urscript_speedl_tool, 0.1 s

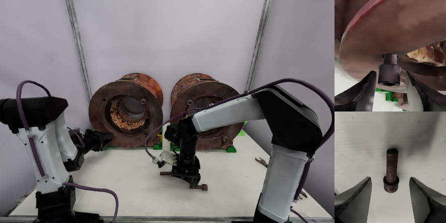R 103 451 400, -5 100 0, 9 1 100, 45. L -308 392 616, 22 9 97, 28 -96 3, 35. Camera 500, 0 37 93, 100 0 0

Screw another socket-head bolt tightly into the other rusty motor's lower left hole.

speedl(in_tool([0.000, 0.000, 0.000, 0.00, 0.00, 0.00]), a=5) # right
rq_move(129) # right
speedl(in_tool([0.002, -0.002, -0.005, 0.03, 0.00, 0.01]), a=5) # left
rq_move(255) # left
